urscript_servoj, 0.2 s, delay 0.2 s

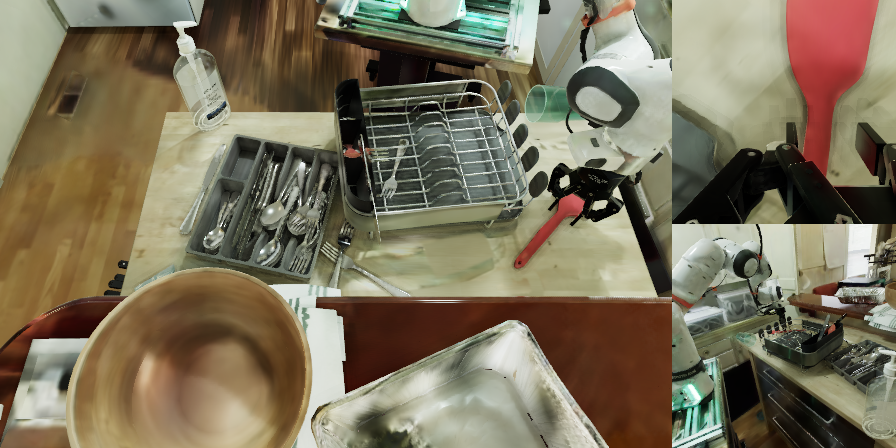R joints 8 49 33 -94 -46 133 91, 574 387 32, 13 -6 -99, 47 88 0, 44. Camera 1134 62 818, -45 -14 -88, -29 96 -1
servoj([0.1389, 0.8592, 0.5674, -1.6446, -0.7998, 2.3288, 1.5965])
rq_move(121)

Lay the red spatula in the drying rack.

servoj([0.1483, 0.8861, 0.5587, -1.6400, -0.8115, 2.3379, 1.6073])
rq_move(144)
